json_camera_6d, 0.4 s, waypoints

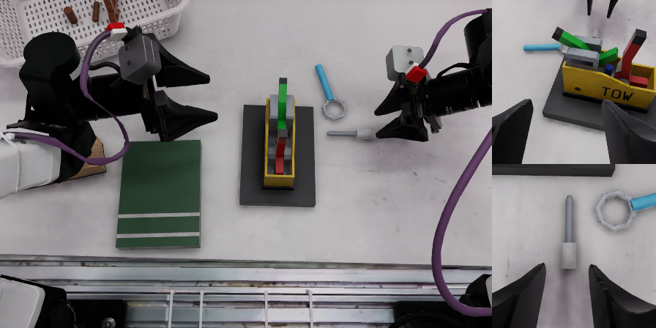R 221 -70 699, -82 18 55, 3 -94 35, 37. L -59 -98 614, 98 -17 14, 21 91 -35, 60. Camera 690, -1 -36 -93
{"right": {"position": [0.221, -0.070, 0.699], "rotation": [-0.576, -0.302, -0.759, 0.032, -0.937, 0.348], "gripper": 0.037}, "left": {"position": [-0.059, -0.098, 0.614], "rotation": [0.066, -0.372, -0.926, 0.210, 0.912, -0.352], "gripper": 0.060}}

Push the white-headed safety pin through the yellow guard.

{"right": {"position": [0.215, -0.064, 0.714], "rotation": [-0.582, -0.305, -0.754, 0.039, -0.936, 0.349], "gripper": 0.036}, "left": {"position": [-0.059, -0.098, 0.614], "rotation": [0.069, -0.366, -0.928, 0.202, 0.916, -0.346], "gripper": 0.060}}
